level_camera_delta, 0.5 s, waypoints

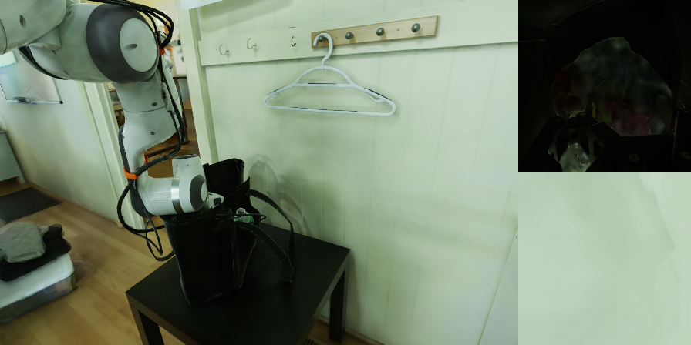R -217 578 728, 2 100 -2, -100 2 -7, 72. Camera 191, -3 38 93, 100 8 0

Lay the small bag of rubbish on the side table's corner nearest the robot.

R500523505502498500496
